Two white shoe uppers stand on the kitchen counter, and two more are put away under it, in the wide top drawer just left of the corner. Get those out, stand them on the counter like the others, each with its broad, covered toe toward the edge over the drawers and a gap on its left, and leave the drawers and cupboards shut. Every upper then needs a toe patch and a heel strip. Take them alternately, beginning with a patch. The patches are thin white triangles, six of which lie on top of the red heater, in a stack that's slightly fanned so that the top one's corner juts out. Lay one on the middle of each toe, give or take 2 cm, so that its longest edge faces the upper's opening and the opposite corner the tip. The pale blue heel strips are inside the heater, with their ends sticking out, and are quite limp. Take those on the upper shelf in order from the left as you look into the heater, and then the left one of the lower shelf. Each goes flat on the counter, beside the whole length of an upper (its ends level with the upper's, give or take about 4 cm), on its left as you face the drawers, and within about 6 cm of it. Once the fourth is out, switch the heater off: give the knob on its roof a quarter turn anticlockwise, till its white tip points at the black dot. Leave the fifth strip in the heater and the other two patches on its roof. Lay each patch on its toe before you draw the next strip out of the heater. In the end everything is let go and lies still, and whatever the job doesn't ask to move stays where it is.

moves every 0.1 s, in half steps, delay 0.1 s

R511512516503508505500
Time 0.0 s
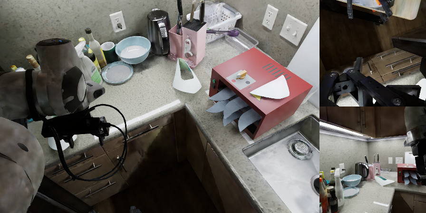C552 R426656324491597476402488487087e458560227

R524524531507514511500
R536536550511524518500
R543546560512528523500
R548550566513530525500
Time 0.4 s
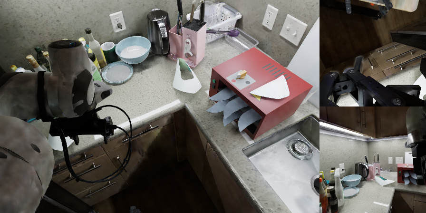C552 R429659328485597481402484493087e458560228

R549554569512530527500
R547554570512530527500
R547554570513532525500
R549552570513532525500
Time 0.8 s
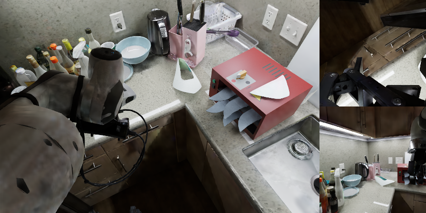C552 R437666338470595491405471507087e459559232

R549552570513530525500
R550552571513530523500
R552554574513530523500
R552558572513532523500
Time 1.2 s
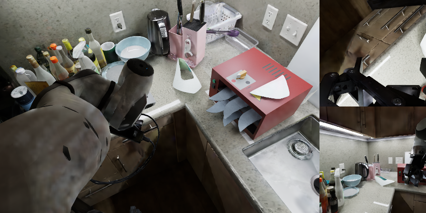C552 R443673348458590504412458520087e460557241

R550560571513532523500
R548564572515532524500
R544568573515532524500
R542572572515532524500
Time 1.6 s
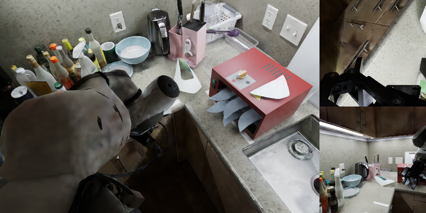C552 R450681357447583519423444531087e462556252

R542578572513532523500
R538586569515534520500
R535590566515534520500
R527596559517532518488
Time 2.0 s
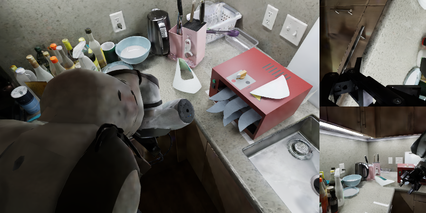C552 R454689364442574534437432538087e462557265

R522598556518530516488
R520600549520530515484
R517602544520530515493
R515602537520530515486
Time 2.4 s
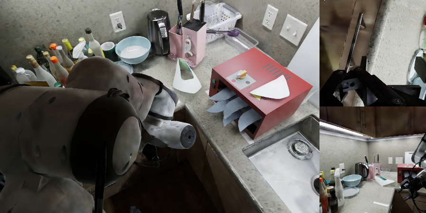C552 R456704370443563553452422541071e461563285

R512604533518530514493
R508606528518528514488
R501606523518528514493
R502580520514520509493
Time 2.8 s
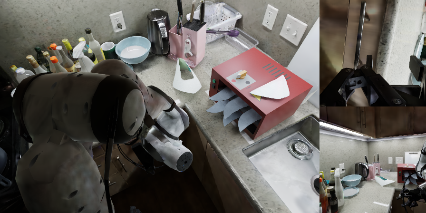C552 R456718373447553567466415540057e460572301

R503576516512518508492
R503566518512518508493
R502558520512518508495
R504546514509512505500
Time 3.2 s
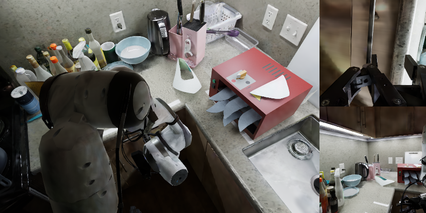C552 R455728374452546575474411538046e461582312

R504542514509510505493
R504536514510510503493
R504532514510512503500
R503530511508510502500
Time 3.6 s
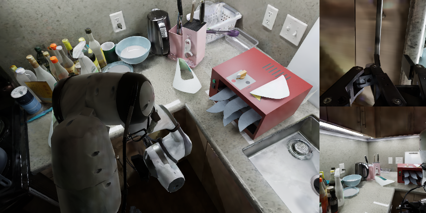C552 R455734375455542578478409537039e461588318

R503528509505508504500
R505526510505508504500
R505524512508508502500
R505522512508508502500
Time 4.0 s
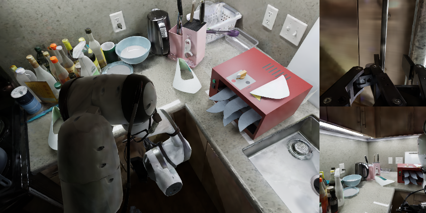C552 R454737375457540581481409536039e462593321

R503518509506506502500
R506512508504506501500
R506506508
R505502510
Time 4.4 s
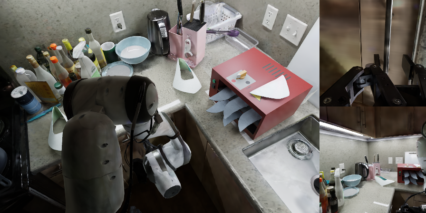C552 R454740375458539582483408535039e462595323

R505502510
R506502508
R506502506
R505502504
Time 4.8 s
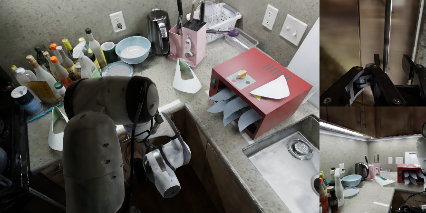C552 R454740376459538583483408534039e463596323

hold
hold
hold
hold
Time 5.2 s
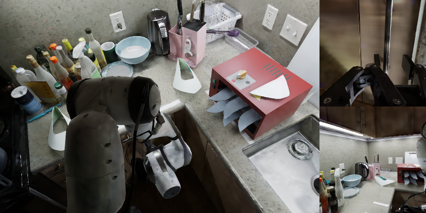C552 R455740376460538583484407534039e464596323

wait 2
R491506514
R484512529
R475520544
R473526550
R475530544
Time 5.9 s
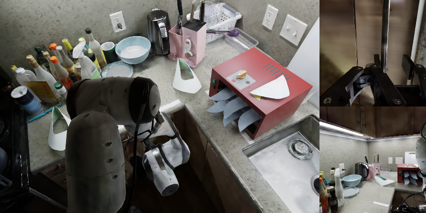C552 R453740380460536584485407532039e463598324

R479530537494498498500
R481528532494498498500
R485526527492498498500
R488524523492498499500
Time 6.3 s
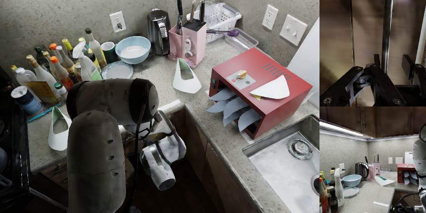C552 R450742386460535585484406531039e462600325

R489522520492500499500e501508504
R491518516494500500500e505506504
R493518516494500500500
R497516516494500500500
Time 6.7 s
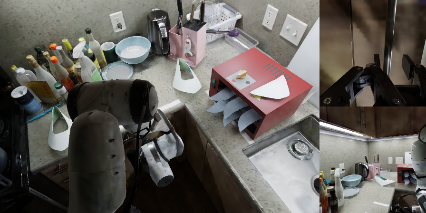C552 R448744389459535584484406531039e461602326

R500516513494500500500
R501514509494502500460
R503512505494502500460
R504512501494502500464
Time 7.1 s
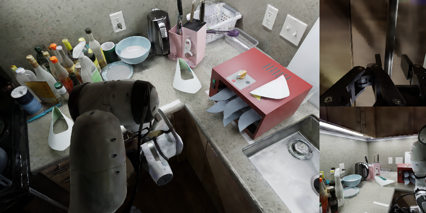C552 R447745391459535584484406531031e461603327

R504510501494500500473
R504506501494500500483
R501502503496500501486
R501502503496500501486
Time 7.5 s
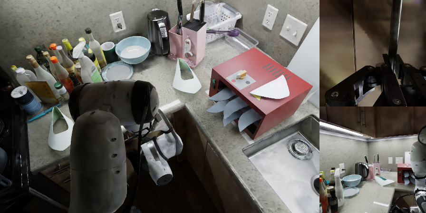C552 R447746391459536584484407532013e462603327

R501502503496500501486
R501502503
R503502503
R501502503
R501502503
R501502503
R503502503
R503502503
R501502503
R501502503
R501502503
R503502503
R501502503
R501502503
R503502503
R501502503
R501502503
R501502503
R511502485
R520502464
R532502441494500500490
R544502417492500498490
R554502393487500496490
R562502379482502492490
R565502372478502489490
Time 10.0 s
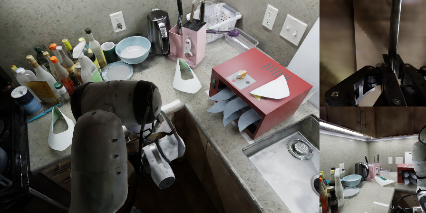C552 R450746386458537583484407534013e463602326

R565502370475502486490
R565504372473500485490
R564504374473500485490
R563504377473500485490
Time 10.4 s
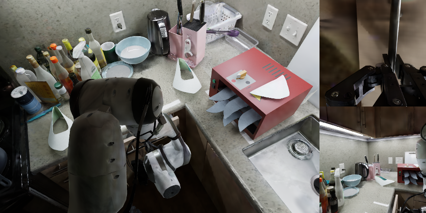C552 R456746372460546580481411541013e465597324

R563504377471500484490
R563504377471500484490
R563504377471502484490
R563504377473502485490
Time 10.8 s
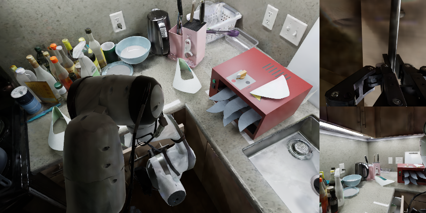C552 R462746360462555574476417550013e466593320

R559504383473502485490
R552504399479502487490
R546504410481500487490
R541504421483500488490
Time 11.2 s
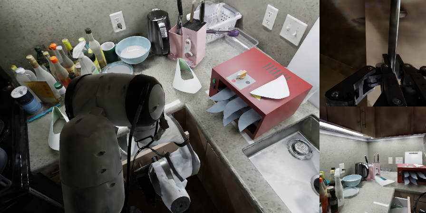C552 R467746349465563570473422557013e467589318

R538504428483500488490
R534504433484500491490
R533504437486500491490e513484485
R528504446488500492490
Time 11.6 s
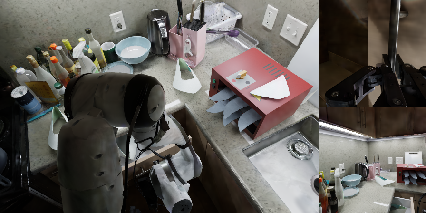C552 R470746344467567567471425560013e467587316

R528504446490500492490
R528504446492500493490
R528504446492500493490
R528504446491500495490
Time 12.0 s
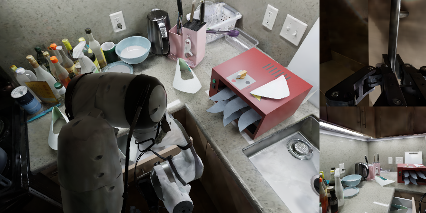C552 R471746341467568566471426561013e468587316

R528504446491500495490
R526504452493500496490
R525504456494500494490
R522504459494500494521
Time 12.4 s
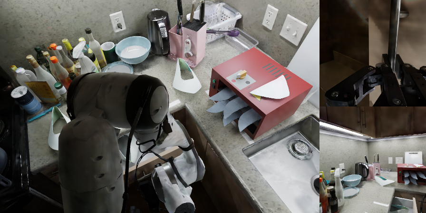C552 R472746339467568565471427562013e469586315

R521504461494500494521
R521504463494500494521
R514500469497500497513
R505498478
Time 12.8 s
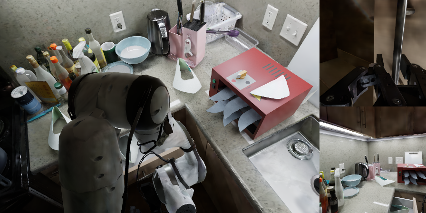C552 R474747337469570564469429563032e470586315

R501498485
R500498487
R497498491
R496498494
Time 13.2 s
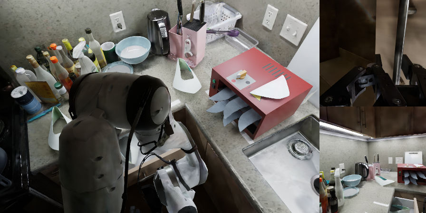C552 R475747335469571563469429564035e470586315

R494498498
R494498500
R494498500
R494498500
R494498500
R494498500
R494498500
R494498500
R494498500
R494498500
R494498500
R494498500
R494498500
R494498500
R494498500
R494498500
R500468487
R504438474
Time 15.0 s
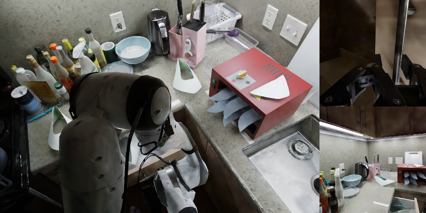C552 R475746334469571563469429564035e470585314

R502420473497488495500
R499412472491476489500
R490412486489466484500
R483410520492458480500
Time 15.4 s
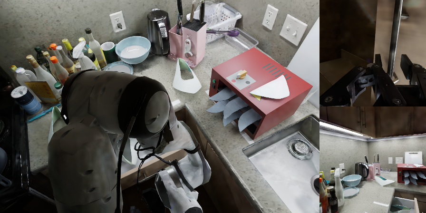C552 R476739328465574558461432563035e470578306

R476408543492454480500
R473408550492454480500
R470412553492454480500
R468416553492454479500
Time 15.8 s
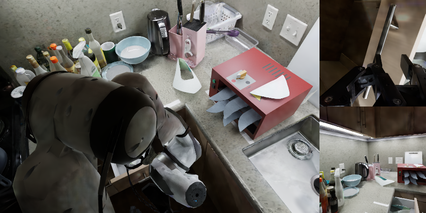C552 R474729328460581543440441554035e466567292

R462424553492454479500
R457432553492456479500
R450442555492456479500
R447450554492456479500
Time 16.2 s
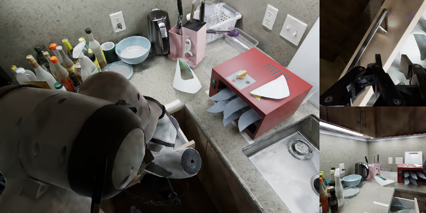C552 R470721332459587527422451538035e462561280

R440460556492456479500
R437468559492456479500
R433478564492456479500
R430484568492456479500
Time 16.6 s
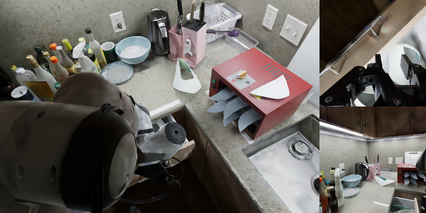C552 R463717335463592510410461518035e460559275

R428490571492456479500
R426494571492456479500
R426500571490456478500
R423504569490456478500
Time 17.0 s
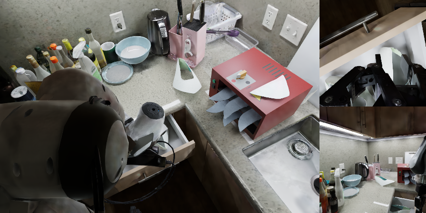C552 R455715340472596497404472495035e457559276

R419504568488456479500
R417504568487456481500
R435502557490470486500
R438502555491474489500
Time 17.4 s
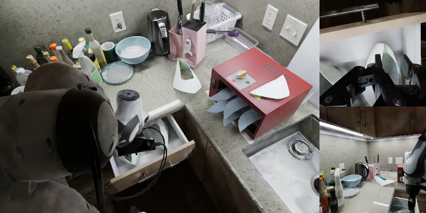C552 R446716346485598487406482472035e453561281

R442502550491476489500
R440500550491476489500
R446498543492484491500
R447498541494486492500
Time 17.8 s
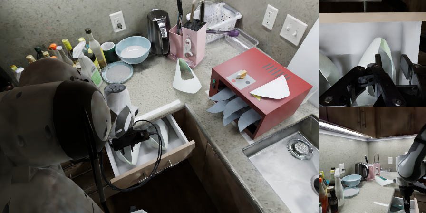C552 R442716349493598482410486459035e449563285

R450496538494488494500
R450494536494488494500
R450494536494490494500
R451494534496490494500
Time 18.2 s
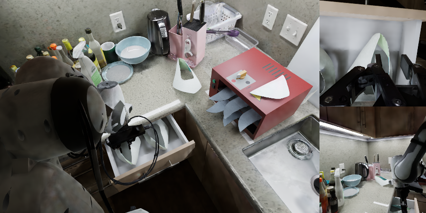C552 R439717352498598479413488452035e447564288

R451494534496490492500
R452494533496492494500
R455494529497496495500
R460494527
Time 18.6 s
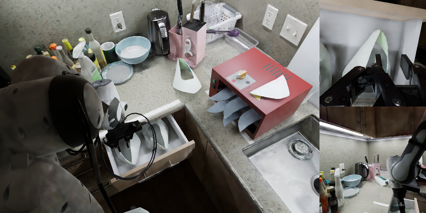C552 R437717353502597477416489446035e445566289

R465494524
R465492522
R465492522
R469492519
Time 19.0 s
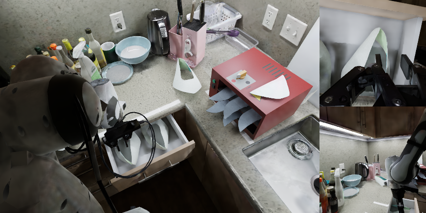C552 R436717354503597477417490446035e444566290

R477496513
R489500507
hold
hold
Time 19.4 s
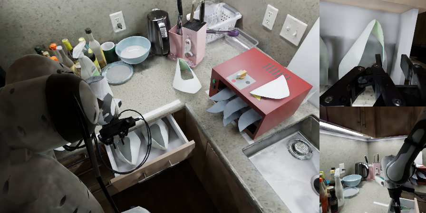C552 R432716357504597477416490446035e442567291

R503500497
R503498499
R503498499
R503498499
R503498499
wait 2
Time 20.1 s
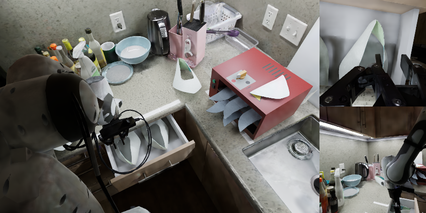C552 R432716357504597477416490446035e442567291

hold
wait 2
R497514495497492503500
R497532495495486503500
R496556492492478504494
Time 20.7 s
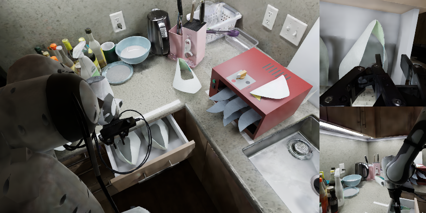C552 R432717356503597476417490446035e442567292

R496576494490472505495
R494590498490468505494
R494596506492468506500
R494598506495476503500
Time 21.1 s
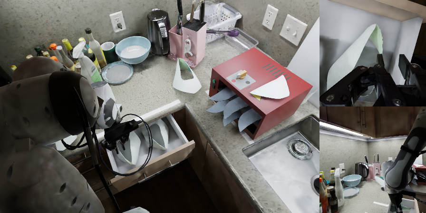C552 R433724353504596471424484437028e440571297

R494598504499486502500
R496596501501492503500
R497592497
R499566502
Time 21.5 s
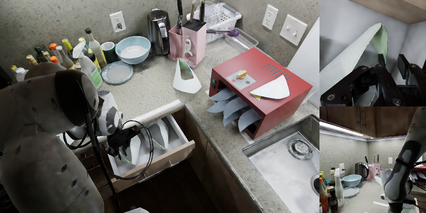C552 R432735351506595469429482432026e437577304

R498544508
R495524515
R493514516
R493510516
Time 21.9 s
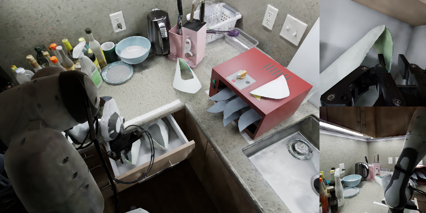C552 R433742350506595468429481432026e435581308

R494510513
R497512510504498501473
R498510506502500501473
R499508502500500500476
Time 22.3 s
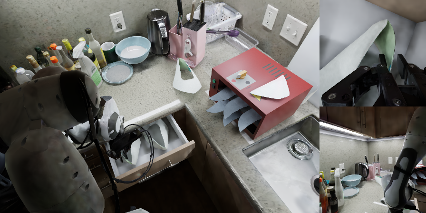C552 R432743351505595470430482431018e435582308

R499504502500500500486
R499502502500500500492
R499502502500500500493
R499502502500500500493
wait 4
R501482498489500494493
R501460496478500489493
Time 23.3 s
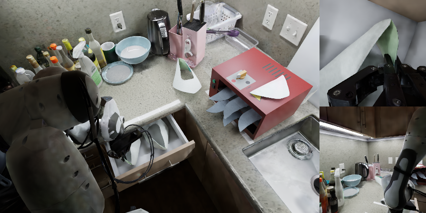C552 R432743352505595470430482431007e435582309

R504436493464500482493
R509416490456500475493e494500498
R514412490453500470493e492510506
R516414490452500467493
